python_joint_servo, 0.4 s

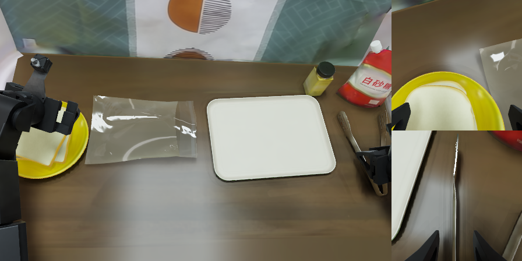R joints 0 26 -17 -92 -30 29 61, 411 -375 39, 62 17 -77, 27 -96 1, 34. L joints 21 -29 4 83 34 -26 -75, 502 357 104, 53 -18 -83, -34 -94 -1, 99. Camera 138 115 760, 42 -9 -90, -4 -100 8
right.servo_j([-0.006, 0.450, -0.288, -1.609, -0.516, 0.504, 1.058])
right.gripper.move(0.034)
left.servo_j([0.375, -0.504, 0.070, 1.454, 0.602, -0.447, -1.305])
left.gripper.move(0.099)

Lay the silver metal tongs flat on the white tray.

right.servo_j([-0.028, 0.439, -0.263, -1.544, -0.477, 0.512, 1.006])
right.gripper.move(0.000)
left.gripper.move(0.100)
